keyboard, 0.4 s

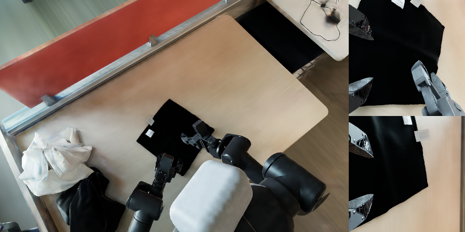R 72 1095 332, -43 71 56, 79 0 61, 71. L -11 1096 189, 25 71 66, 94 0 -35, 73. Camera 1130, 0 94 35, 100 0 0

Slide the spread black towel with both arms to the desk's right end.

R> f6 w1 x15 L> f7 w1 x40
